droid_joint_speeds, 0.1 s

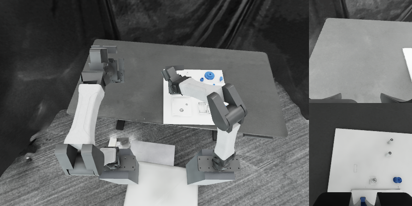R joints 34 111 73 -21 26 24, 391 -61 33, 63 -11 -77, -1 -99 13, 6. L joints 0 73 72 -41 0 1, 342 248 229, 75 -1 -66, -2 -100 -1, 74. Camera -131 50 871, 47 1 -88, 1 -100 -1

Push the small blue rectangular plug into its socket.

[-0.09, -0.14, -0.30, 0.37, -0.18, 0.02, 1.00, 0.00, 0.00, 0.00, 0.00, 0.00, 0.00, 0.00]
